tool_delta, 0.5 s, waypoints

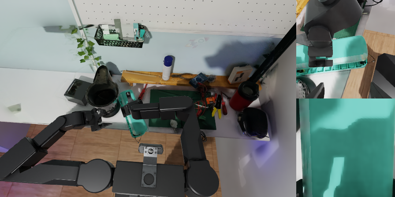R -97 1071 536, -11 94 32, 93 -1 36, 96. L -201 869 381, 71 63 30, 27 15 -95, 51. Camera 1149, 0 86 50, 100 0 0

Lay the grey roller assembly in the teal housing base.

R500496501500501500488 L500500500500500500501
